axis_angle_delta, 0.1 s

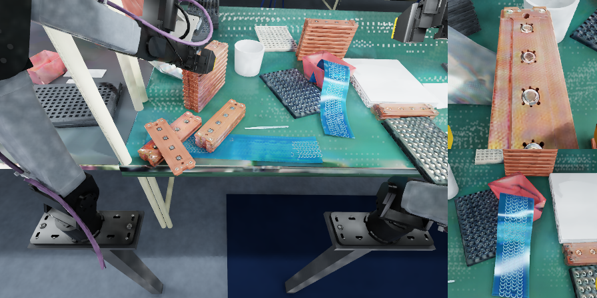R 274 -356 324, 84 -2 -54, -2 -100 0, 93. L 439 111 167, 76 -39 -52, -46 -89 0, 88. Camera -178 43 498, 64 -3 -77, -1 -100 3

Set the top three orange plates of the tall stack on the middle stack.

right position: 0.0 0.0 0.0
left position: -0.2 -0.3 -2.2; rotation: -0.27 -0.85 0.45 1.3; gripper: 8.9
